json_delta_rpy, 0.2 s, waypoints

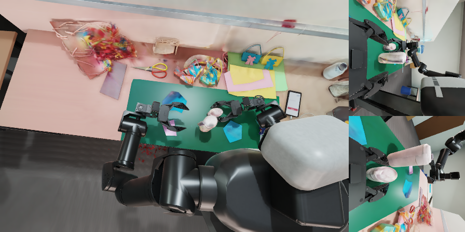R 314 32 31, -19 89 -42, 98 21 0, 65. L 245 179 153, -9 -97 -21, -100 9 0, 92. Camera 87 246 975, 20 1 -98, 7 -100 0

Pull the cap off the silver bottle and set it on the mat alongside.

{"right": {"position": {"x": -0.2, "y": 0.0, "z": -0.1}, "rotation": {"roll": -0.1, "pitch": 0.0, "yaw": 0.0}, "grip": 0.80}, "left": {"position": {"x": 0.0, "y": -0.1, "z": 0.1}}}
